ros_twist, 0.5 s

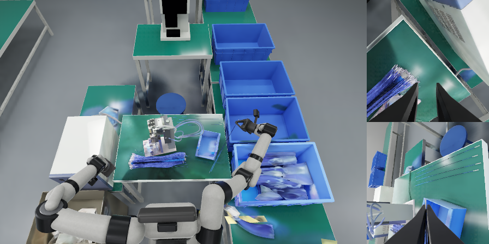R 560 -394 221, 63 63 -46, 4 -61 -79, 1. L 313 368 173, 31 13 -94, 57 77 29, 20. Camera -90 -46 1288, 53 -2 -85, -3 -100 0

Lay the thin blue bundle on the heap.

right_twist: {linear: {x: -0.075, y: 0.063, z: 0.000}, angular: {x: -0.11, y: -0.06, z: 0.46}}
right_gripper: {position: 0.000}
left_twist: {linear: {x: -0.004, y: 0.148, z: 0.019}, angular: {x: -0.10, y: -0.03, z: 0.44}}
left_gripper: {position: 0.021}
